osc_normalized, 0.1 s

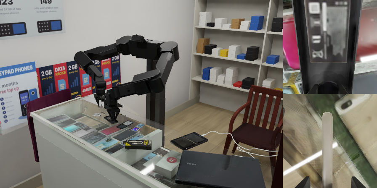R 418 -170 12, 0 0 -100, 84 -55 0, 38. L 530 73 27, 0 0 -100, -97 24 0, 17. Base. Camera 1605 1244 772, -71 -62 -34, -66 75 0

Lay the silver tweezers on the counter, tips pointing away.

[0.000, 0.011, 0.008, 0.006, -0.003, 0.011, 1.00, 0.000, 0.000, 0.000, 0.000, 0.000, 0.000, 1.00, 0.000, 0.000, 0.000]
